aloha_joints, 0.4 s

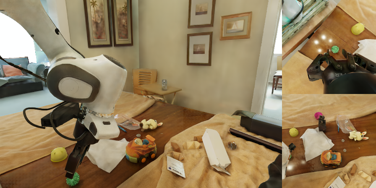R joints -7 2 3 -149 19 131 26, 347 27 64, -29 28 -91, 70 71 0, 58. Camera 203 -447 417, 63 73 -27, 75 -66 -1
[-0.131, 0.033, 0.059, -2.609, 0.335, 2.282, 0.445, 0.66]

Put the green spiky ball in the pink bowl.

[-0.126, 0.063, 0.064, -2.612, 0.350, 2.313, 0.434, 0.66]
